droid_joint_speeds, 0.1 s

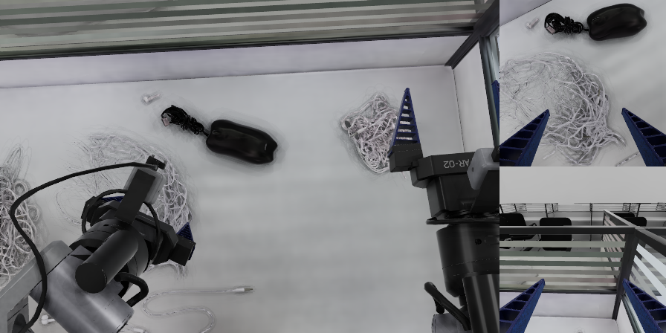R joints 22 -19 9 -147 14 29 -62, 400 -237 314, 100 3 -4, 3 -100 0, 103. L joints -5 42 -30 -132 21 75 68, 307 151 74, 45 -23 -86, -46 -89 -1, 99. Camera 191 15 1023, 19 -1 -98, -6 -100 0

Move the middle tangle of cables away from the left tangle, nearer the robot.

[0.00, 0.00, 0.00, 0.00, 0.00, 0.00, 0.00, 0.00, -0.01, -0.02, -0.01, 0.04, -0.01, -0.02, 0.01, 0.03]
